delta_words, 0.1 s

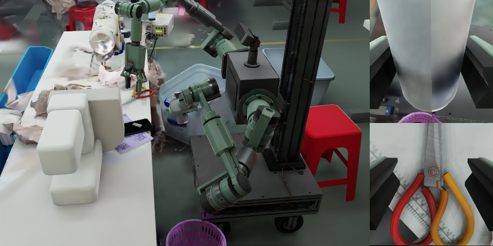R -229 835 1496, -11 98 -16, -83 0 56, 50. L -16 799 1245, -7 65 76, 97 -14 21, 44. Camera 892, 0 56 83, 100 0 0

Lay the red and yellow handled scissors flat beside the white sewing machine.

R right 0 open 1 L right 0 close 44
